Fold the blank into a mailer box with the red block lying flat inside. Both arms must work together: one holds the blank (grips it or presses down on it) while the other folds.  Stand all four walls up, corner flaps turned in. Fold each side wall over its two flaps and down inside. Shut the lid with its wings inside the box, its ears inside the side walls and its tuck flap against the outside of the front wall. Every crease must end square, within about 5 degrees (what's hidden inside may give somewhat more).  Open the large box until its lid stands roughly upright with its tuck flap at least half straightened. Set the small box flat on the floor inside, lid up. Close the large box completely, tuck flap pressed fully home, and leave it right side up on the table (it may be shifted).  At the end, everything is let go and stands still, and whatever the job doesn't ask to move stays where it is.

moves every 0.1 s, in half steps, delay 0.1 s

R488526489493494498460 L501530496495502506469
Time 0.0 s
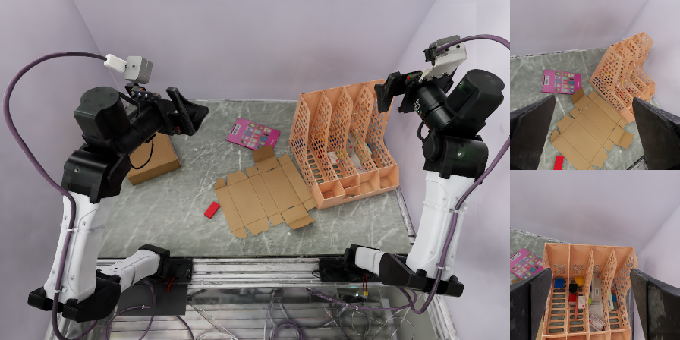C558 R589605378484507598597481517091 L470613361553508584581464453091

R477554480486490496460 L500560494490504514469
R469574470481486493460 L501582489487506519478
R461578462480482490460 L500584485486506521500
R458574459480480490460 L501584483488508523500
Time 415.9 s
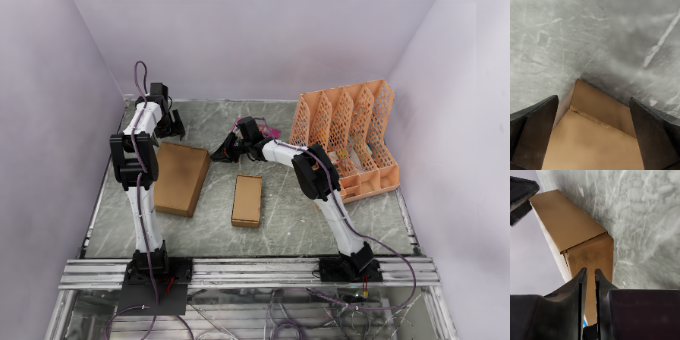C558 R468723401418552522550585485011 L425721417487594533592499538084

R485512500 L511502494
R490512501 L517504493
R494506502 L520500498
R494500502 L521496502507500502500
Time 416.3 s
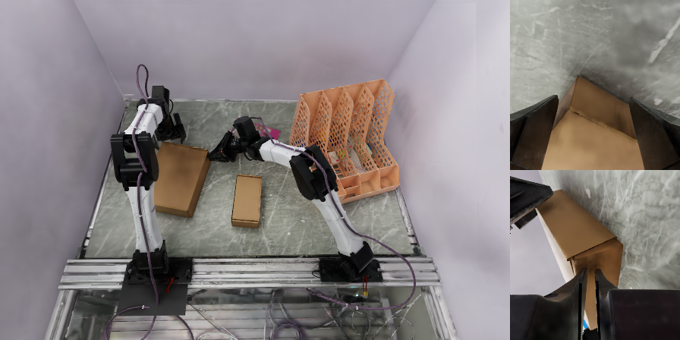C558 R466723401417552522550586486010 L426724414487595530592501539084

R496494501 L530492501508500499500
R498488501 L542492499508502498500
R508482499 L552488498507502496500
R518474496 L561488495506502494500
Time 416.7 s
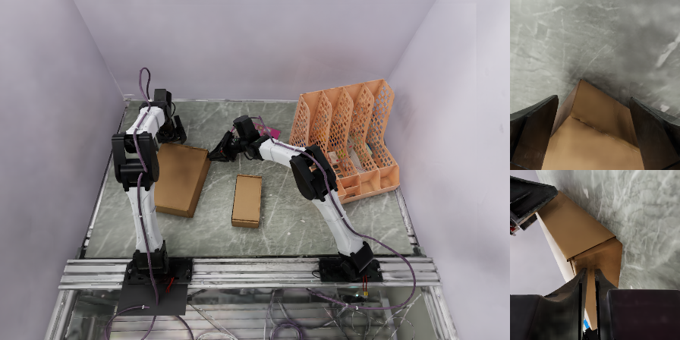C558 R466723401418553522551585484010 L425726414483594531592504540084

R528466495 L572486494503502491500
R534458494 L578486494505502488500
R529450493506498505500 L574484495504504486500
R523442493508496506500 L567484493504502486500
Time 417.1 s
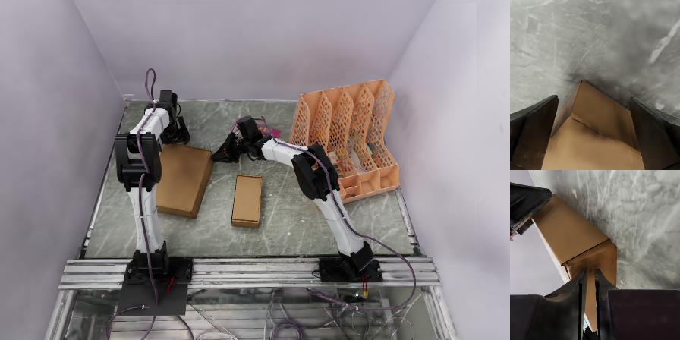C558 R469725401420556521552583481010 L428726413480593531592506540084

R514438491511494507500 L561484495504502486500
R512434490511494509500 L560482496505502488500
R510432491511494509500 L558482498505502488500
R510430491512494511500 L556482497505502488500
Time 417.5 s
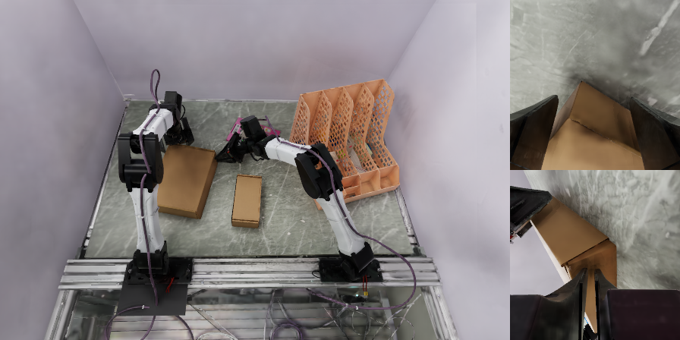C558 R473725400421558521554581479010 L432727413481593531592506539084

R508426493512492511500 L556480497505502488500
R506424492512492513500 L554480498505502488500
R502426493512492513500 L547480498505502488500
R498430492512492513500 L546480498503502489500
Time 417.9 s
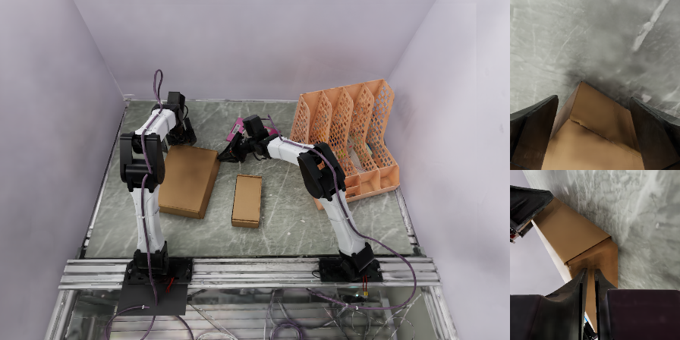C558 R476724400422559521555581478010 L434727412481593531592505539084

R493434492512492513500 L541480497503502489500
R493436492512492513500 L541480497503502489500
R493438492512492513500 L541480497503502489500
R491438492512492513500 L539480498503502491500
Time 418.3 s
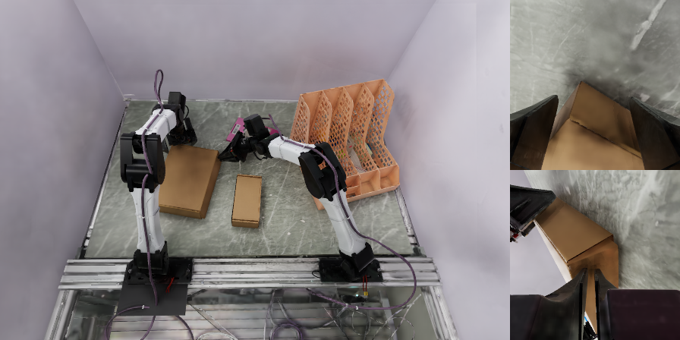C558 R477723400422559521555581478009 L435727412481593531592505540084

R487438493512492513500 L534482500503504491500
R484444495512492513500 L528482502503502491500
R481460493510492512500 L528484502503502491500
R481470493509494510500 L528484502503502491500
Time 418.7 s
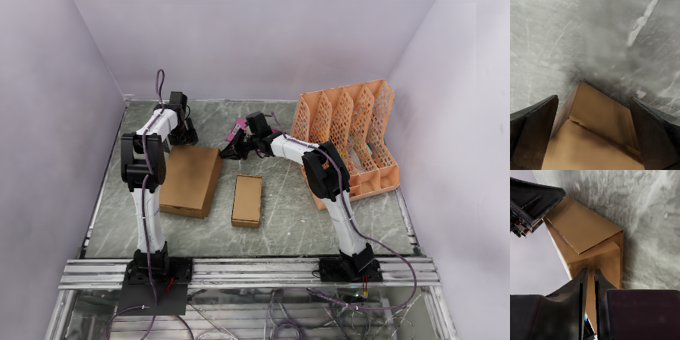C558 R478719400421557522554582480009 L436726412482593531592505540085

R481474493509494508500 L528484502503502491500
R481474493509494508500 L528484502503502491500
R486472494508494504540 L528484502503500491500
R488470495506494500540 L526484502503498491500
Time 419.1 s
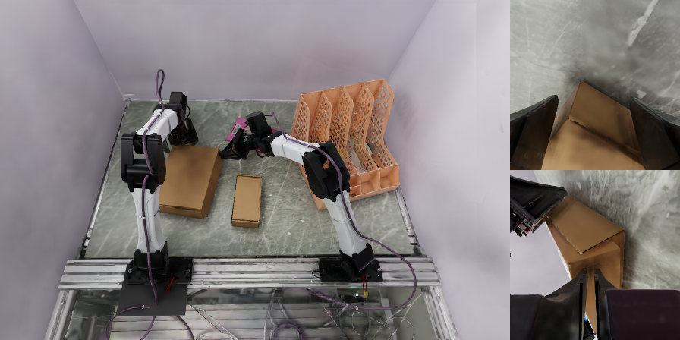C558 R478718400421557522553582481009 L436726412482593531592505540085

R490468495505494503535 L528484504505496490500
R482462489508494506509 L531484505505494488500
R482460489509494508506 L530484507505494488500
R480462490510494512500 L528484510505492488500
